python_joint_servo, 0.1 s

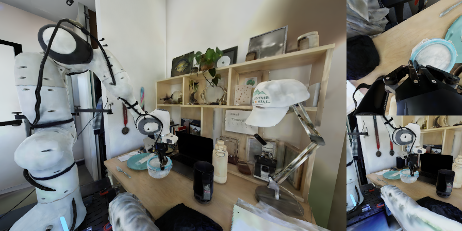R joints -7 -2 -3 -151 5 150 3, 429 -62 125, 2 5 -100, 31 95 6, 12. Camera 89 -570 505, 64 76 -12, 77 -64 0
arm.servo_j([-0.115, -0.042, -0.047, -2.634, 0.095, 2.614, 0.048])
arm.gripper.move(0.012)

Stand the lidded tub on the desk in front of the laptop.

arm.servo_j([-0.139, -0.031, -0.075, -2.656, 0.099, 2.638, -0.035])
arm.gripper.move(0.000)
